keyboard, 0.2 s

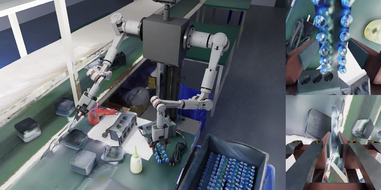R -407 973 1174, -54 84 -1, -84 -53 9, 13. L 94 1075 996, 0 100 1, -96 1 -28, 60. Camera 1166, 0 56 83, 100 0 0

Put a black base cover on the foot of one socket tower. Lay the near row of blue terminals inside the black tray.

R> d5 r2 w4 k1 e1 l1 x13 L> d7 r6 s4 e2 x12
